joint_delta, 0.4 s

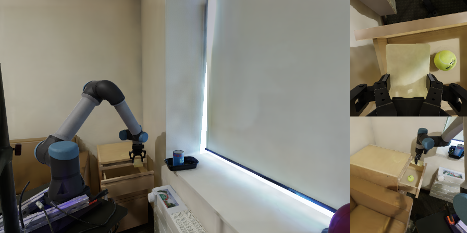R joints -186 -50 105 -146 -90 130, 607 72 -15, 0 0 -100, -70 72 0, 55. Camera -458 -813 531, 88 45 -13, 46 -89 1

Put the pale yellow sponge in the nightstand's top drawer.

R506669495336500425460
